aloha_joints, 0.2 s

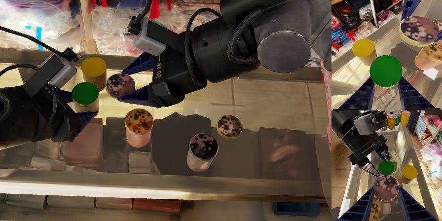R joints -81 -26 55 -85 -86 52 -108, 401 204 113, 7 81 -59, 100 -9 0, 48. L joints 1 64 8 -108 98 55 136, 406 272 40, 51 -61 -60, -77 -64 0, 42. Camera -1 203 738, 49 -9 -87, -5 -100 8
[0.010, 1.119, 0.138, -1.893, 1.715, 0.957, 2.373, 0.40, -1.407, -0.460, 0.952, -1.485, -1.494, 0.902, -1.881, 0.47]

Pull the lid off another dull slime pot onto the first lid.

[0.008, 1.114, 0.131, -1.887, 1.711, 0.952, 2.380, 0.00, -1.324, -0.567, 0.951, -1.612, -1.481, 0.883, -1.871, 0.05]
